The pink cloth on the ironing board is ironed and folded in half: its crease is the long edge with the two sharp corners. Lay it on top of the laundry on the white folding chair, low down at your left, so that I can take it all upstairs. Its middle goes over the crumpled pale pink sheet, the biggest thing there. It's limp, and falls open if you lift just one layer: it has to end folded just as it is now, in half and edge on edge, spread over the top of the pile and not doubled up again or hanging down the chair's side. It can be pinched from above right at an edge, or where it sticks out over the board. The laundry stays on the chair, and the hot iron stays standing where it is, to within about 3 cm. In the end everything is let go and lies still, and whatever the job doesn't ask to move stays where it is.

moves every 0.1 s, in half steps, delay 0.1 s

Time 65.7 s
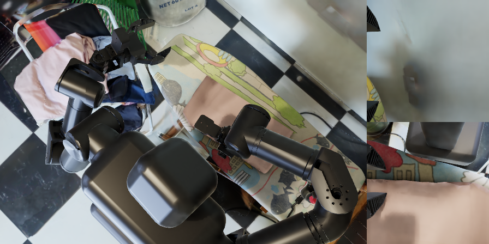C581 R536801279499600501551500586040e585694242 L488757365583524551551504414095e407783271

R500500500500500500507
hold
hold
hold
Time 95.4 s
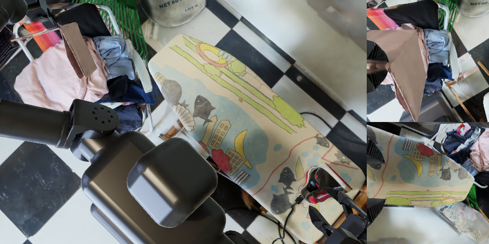C581 R584721240470576558551461577052e573725142 L395762373512599490524488404009e379679297

L434534515501488502492
L458522510500492500492
L460524508501494502492
L451532511503492500492
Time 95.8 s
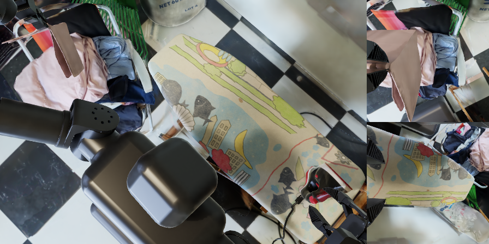C581 R584721240470576558551461577052e573725142 L384767375511599491530488405009e378682298

L438542511503490500492
L461526507501494502492e502506511
L463528506501494502492e503504513
L451538508501492502492
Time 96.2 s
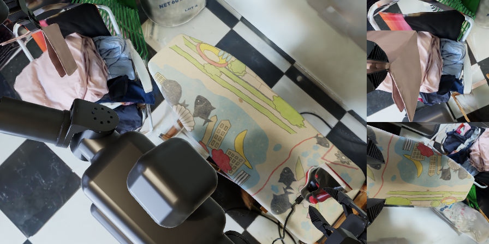C581 R584721240470576558551461577052e573725142 L375774377511599493534490406009e377685300

L440548507501490502492
L464530505501494502492
L466532503501494502492
L460544506503494500492
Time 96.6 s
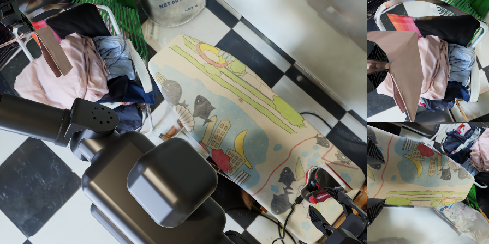C581 R584721240470576558551461577052e573725142 L366781377510599495539491408009e376688302

L453552504501492502492
L469532503501494502492
L479528503
L483530502504498502492
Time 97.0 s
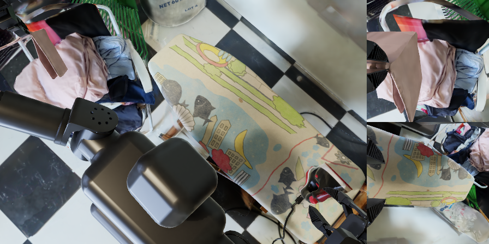C581 R585721240470576558551461577052e573725142 L359789378510599496542492410009e375693305

L483532499e504506510
L487524498e504504510
L487520498
L490516501501498502492
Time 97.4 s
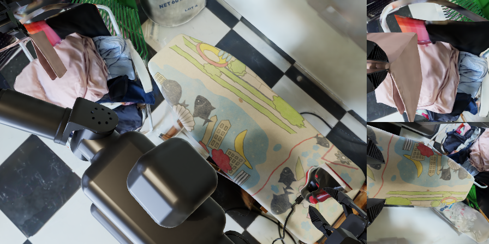C581 R585721240470576558551461577052e573725142 L356794378509600497543493410009e375695306

L494514502
L496512501
L496512501
L496510501
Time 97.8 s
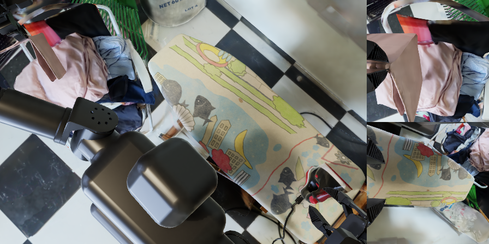C581 R585721240470576558551461577052e573725142 L355797377508600497543494410009e375696307

L496510501502498499492
L497506503
L500502503
hold
